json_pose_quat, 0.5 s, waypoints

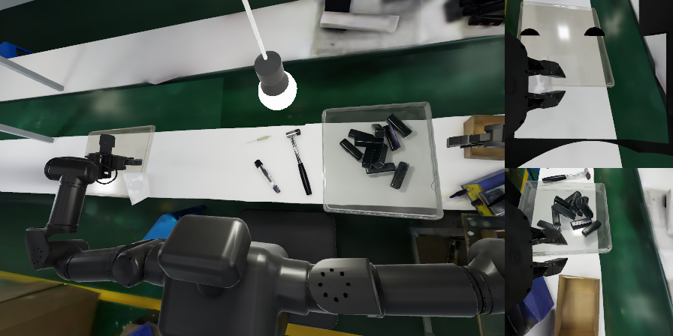R 374 -616 134, 15 25 -96, 0 -97 -25, 36. L 345 627 89, 23 19 -95, -12 -97 -22, 35. Camera 153 -211 972, 17 28 -95, 4 -96 -28
{"right": {"position": [0.374, -0.616, 0.134], "rotation": [0.128, -0.989, 0.011, -0.075], "gripper": 0.036}, "left": {"position": [0.345, 0.627, 0.089], "rotation": [0.105, -0.986, 0.071, -0.110], "gripper": 0.035}}

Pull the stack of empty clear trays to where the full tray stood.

{"left": {"position": [0.374, 0.641, 0.028], "rotation": [0.104, -0.986, 0.071, -0.110], "gripper": 0.036}}
